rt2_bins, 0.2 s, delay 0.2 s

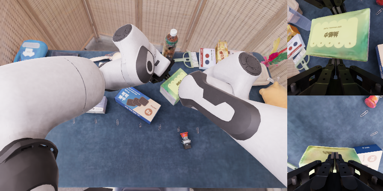R 552 -148 151, 12 23 -97, -83 56 3, 1. L 622 -56 153, 7 -52 -85, -77 51 -37, 1. Camera 261 20 819, 36 2 -93, 11 -99 2

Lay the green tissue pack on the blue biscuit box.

0 121 148 128 128 128 132 255 119 148 128 129 128 133 254
